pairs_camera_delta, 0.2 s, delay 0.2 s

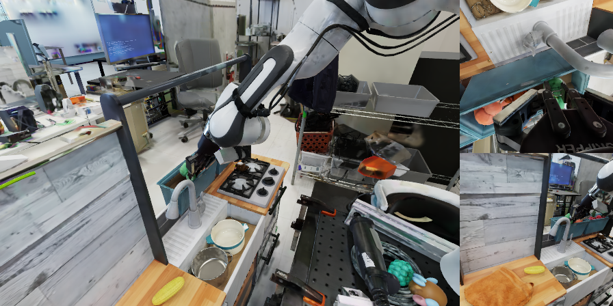R -126 75 775, -48 75 46, -57 13 -81, 22. Camera 644, 0 -86 -52

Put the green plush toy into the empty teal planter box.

position x=-15 y=-12 z=+9 rotation rx=+0.5 ry=+0.5 rz=+1.9 grip=-22
